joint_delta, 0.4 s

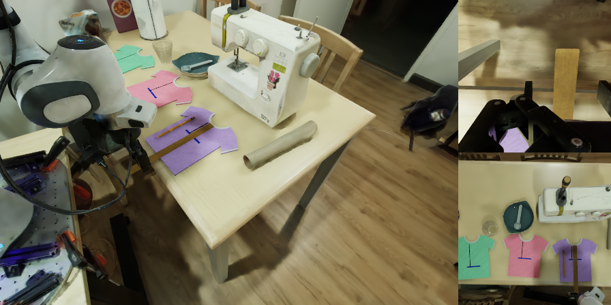R joints 4 12 0 -166 -8 178 2, 324 32 26, -1 -1 -100, -18 98 -1, 71. Camera 351 -428 552, 32 53 -78, 86 -50 1

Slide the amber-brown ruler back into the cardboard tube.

R521529484495500532507499
